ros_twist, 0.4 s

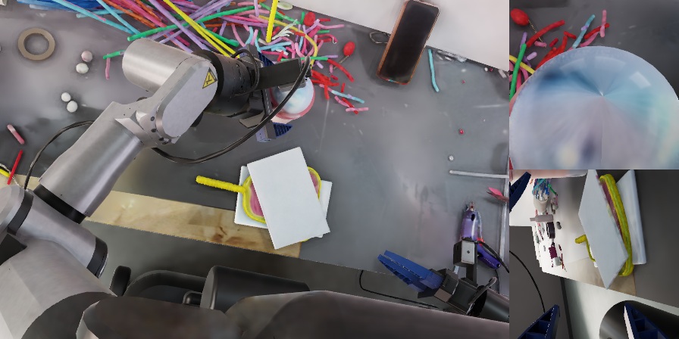R 147 -202 112, 37 86 -34, -14 -31 -94, 45. L 396 60 124, 28 -71 -65, -93 -38 1, 102. Camera 107 236 844, 20 -20 -96, 18 -95 24

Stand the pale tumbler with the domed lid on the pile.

right_twist: {linear: {x: 0.000, y: 0.000, z: 0.000}, angular: {x: 0.00, y: 0.00, z: 0.00}}
right_gripper: {position: 0.046}
left_twist: {linear: {x: 0.003, y: -0.006, z: -0.007}, angular: {x: 0.00, y: 0.00, z: 0.00}}
left_gripper: {position: 0.102}
